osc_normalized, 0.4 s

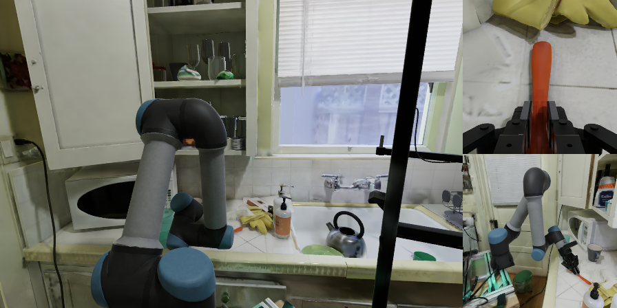R 361 -324 27, 8 -71 -70, -99 -13 2, 12. Camera -412 160 573, 81 -55 -22, -56 -83 -2

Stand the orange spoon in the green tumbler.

[0.000, 0.000, 0.003, 0.000, 0.000, 0.000, 1.00]
